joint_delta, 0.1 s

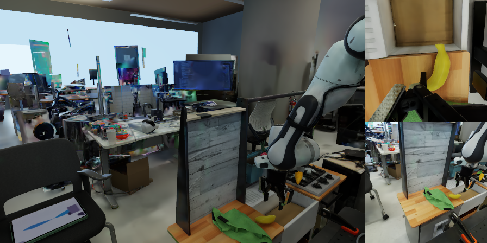R joints -16 45 3 -119 -5 163 -100, 537 -126 86, -1 1 -100, -100 0 1, 62. Camera 115 603 636, 81 -53 -25, -54 -84 0

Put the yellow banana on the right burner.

R458507530494512521476499
